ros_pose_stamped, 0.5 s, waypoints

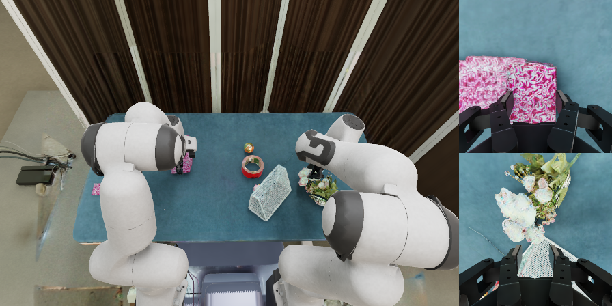R 409 -308 183, 5 11 -99, -100 7 -4, 36. L 497 247 22, 0 0 -100, -99 -15 0, 53. Camera -152 26 1131, 55 0 -83, 3 -100 3
right_pose: {position: {x: 0.4087, y: -0.3080, z: 0.1834}, orientation: {x: -0.682, y: 0.729, z: 0.022, w: 0.054}}
right_gripper: {position: 0.0361}
left_pose: {position: {x: 0.4974, y: 0.2467, z: 0.0215}, orientation: {x: 0.757, y: -0.654, z: 0.000, w: 0.002}}
left_gripper: {position: 0.0533}

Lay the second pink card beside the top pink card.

right_pose: {position: {x: 0.4088, y: -0.3079, z: 0.1832}, orientation: {x: -0.682, y: 0.729, z: 0.021, w: 0.055}}
right_gripper: {position: 0.0356}
left_pose: {position: {x: 0.4998, y: 0.2469, z: 0.0426}, orientation: {x: 0.757, y: -0.653, z: 0.000, w: 0.003}}
left_gripper: {position: 0.0534}
